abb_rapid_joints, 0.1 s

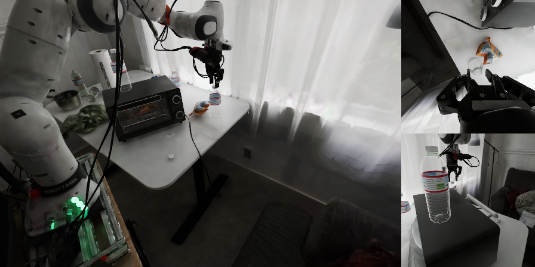R joints 17 39 -8 -78 5 117 18, 713 145 207, -2 0 -100, 15 99 0, 50. Camera 145 -581 632, 42 66 -63, 81 -58 -6
MoveAbsJ [17.3,39.2,-7.9,-78.0,4.6,116.8,18.3], vmax, fine, tool0;
g_MoveTo 49.9;

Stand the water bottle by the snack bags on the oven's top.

MoveAbsJ [17.3,40.6,-7.8,-78.5,4.8,119.9,18.2], vmax, fine, tool0;
g_MoveTo 50.4;
